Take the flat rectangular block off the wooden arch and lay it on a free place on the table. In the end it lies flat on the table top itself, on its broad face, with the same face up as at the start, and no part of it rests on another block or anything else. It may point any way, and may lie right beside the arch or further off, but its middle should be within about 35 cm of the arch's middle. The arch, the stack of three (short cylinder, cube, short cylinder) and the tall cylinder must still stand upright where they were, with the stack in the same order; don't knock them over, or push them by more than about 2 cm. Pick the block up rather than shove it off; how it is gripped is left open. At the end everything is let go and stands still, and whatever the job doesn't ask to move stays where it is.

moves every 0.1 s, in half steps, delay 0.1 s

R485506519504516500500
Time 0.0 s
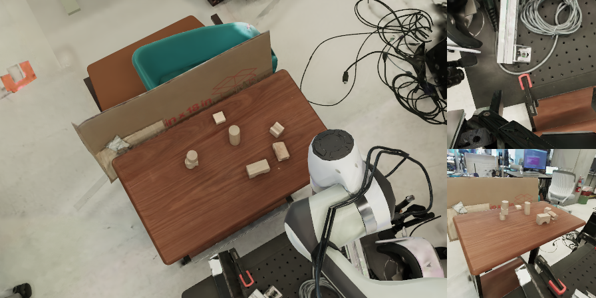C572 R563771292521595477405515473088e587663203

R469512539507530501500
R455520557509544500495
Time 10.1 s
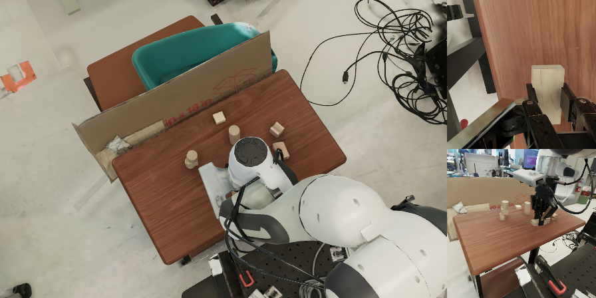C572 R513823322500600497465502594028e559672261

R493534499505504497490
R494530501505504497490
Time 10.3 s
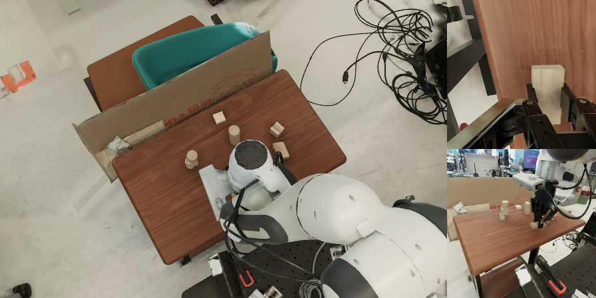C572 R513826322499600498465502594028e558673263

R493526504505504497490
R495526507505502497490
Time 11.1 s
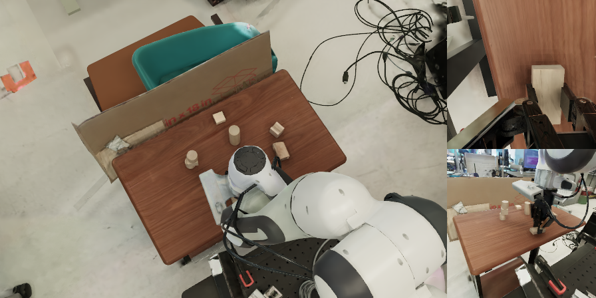C572 R513831320500600498466502594028e556676266

R493510513
R494510510
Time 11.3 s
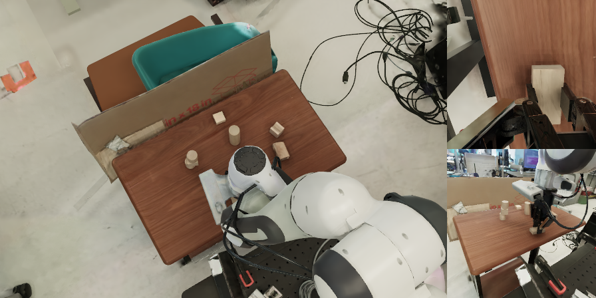C572 R512831321499600498466502594028e556676266

R495510507
R494508505
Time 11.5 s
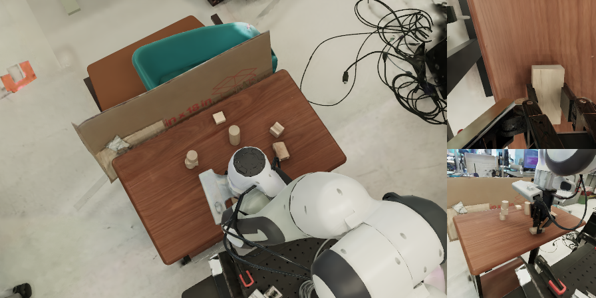C572 R512832321500600499466501594028e556676266

R496504505
R498500505
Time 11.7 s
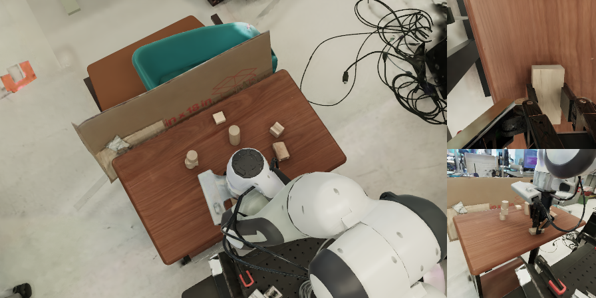C572 R512832321500600500467500594028e555676266

hold
hold
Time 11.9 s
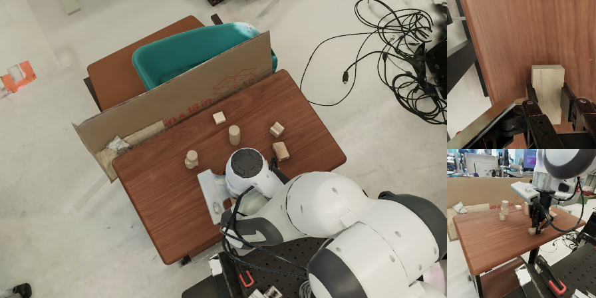C572 R512832322500600500467500594028e555677266

hold
hold
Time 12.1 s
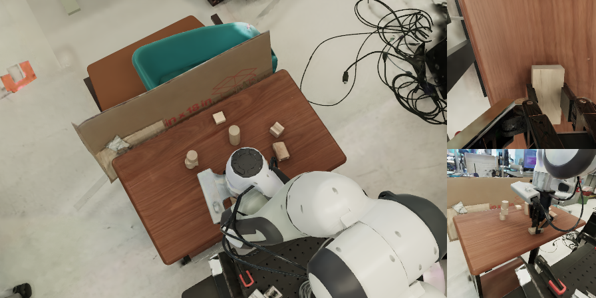C572 R512832322500600500467500594029e555677266

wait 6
R501498497497498499522
R501498497497498499522
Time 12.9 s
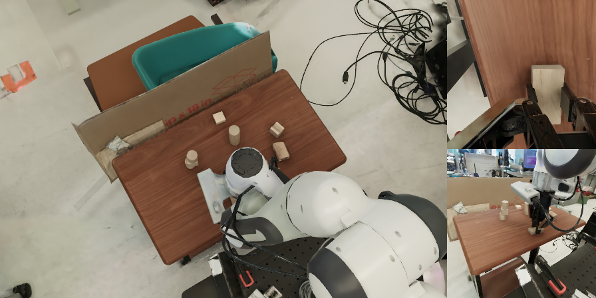C572 R512832322500600500467500594029e555677266

R501496497497498499522
R501496497497498499514
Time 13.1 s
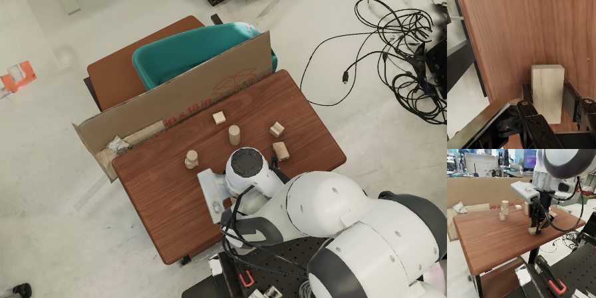C572 R512832322500600500467500594045e555677266

R501458497498498501521
R500422500500498500515
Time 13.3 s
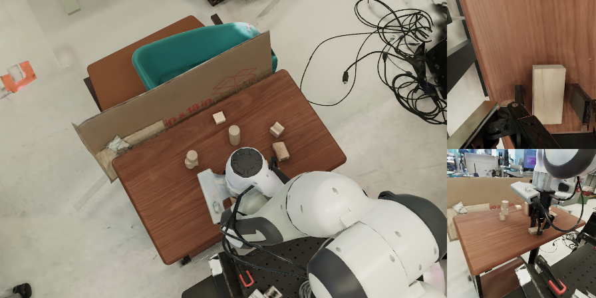C572 R512832322501600500467500594053e555676266

R503378501500500500535
R504346498500500500526
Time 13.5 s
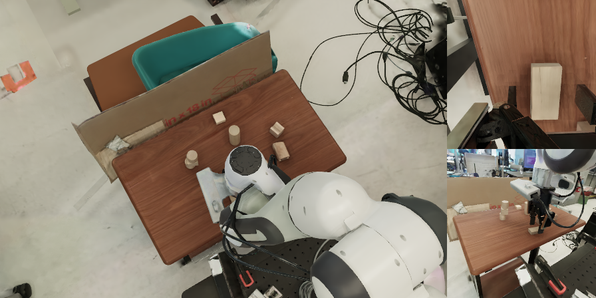C572 R511826323501600500466501594066e557674262

R503376494499500503523
R503420489499500503517
